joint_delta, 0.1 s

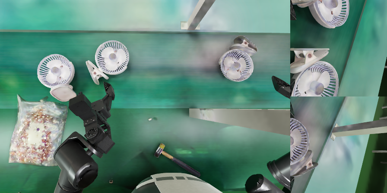R joints -1 -10 -41 -123 30 44 93, 416 -410 224, 71 43 -56, 51 -86 -1, 92. L joints 30 23 -4 -141 53 34 59, 365 279 124, 73 28 -62, 39 -92 5, 92. Camera 278 92 782, 7 -3 -100, 0 -100 3

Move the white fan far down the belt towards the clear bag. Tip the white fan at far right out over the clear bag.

R435449588600477464487500
